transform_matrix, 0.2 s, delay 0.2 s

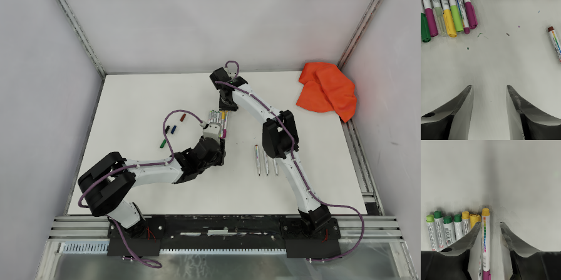R 502 -35 39, 50 -6 -86, -10 -99 1, 21. L 274 8 73, 74 -39 -55, -34 -92 21, 34. Camera -165 10 949, 49 3 -87, 1 -100 -3
right matrix: 0.860 -0.099 0.501 0.502 -0.079 -0.995 -0.061 -0.035 0.504 0.013 -0.863 0.039; gripper: 0.021
left matrix: 0.585 -0.339 0.737 0.274 -0.035 -0.918 -0.395 0.008 0.810 0.205 -0.549 0.073; gripper: 0.034

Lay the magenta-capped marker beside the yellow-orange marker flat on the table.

right matrix: 0.856 -0.100 0.507 0.502 -0.083 -0.995 -0.055 -0.036 0.510 0.005 -0.860 0.042; gripper: 0.022
left matrix: 0.585 -0.339 0.737 0.274 -0.035 -0.918 -0.395 0.008 0.810 0.205 -0.549 0.074
